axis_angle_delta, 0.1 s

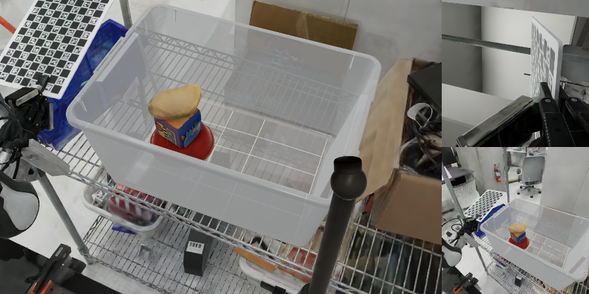R 596 334 226, 95 17 27, 29 -9 -95, 8. Camera 158 -296 907, 53 27 -80, 45 -89 0

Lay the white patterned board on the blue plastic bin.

position: 1.5 -1.1 -4.5; rotation: 0.16 0.99 0.00 12.3; gripper: 0.0
